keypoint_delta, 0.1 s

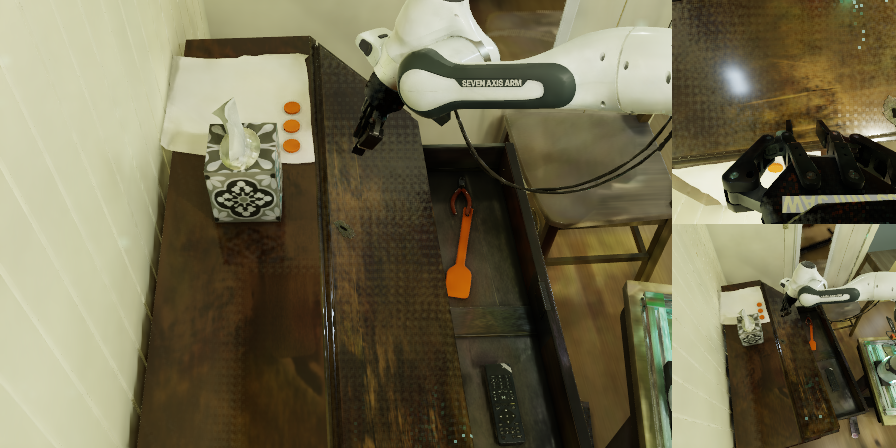R 43 962 939, -34 94 1, -8 -2 -100, 38. Camera 1374, 0 79 61, 100 0 0

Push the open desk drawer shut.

R542513493505503487506501500
